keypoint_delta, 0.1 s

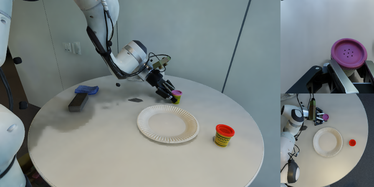R 177 315 611, 73 57 -39, -47 -1 -88, 38. Camera 339, 1 43 90, 100 -2 0

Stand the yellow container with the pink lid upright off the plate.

R500502499485500474514500527
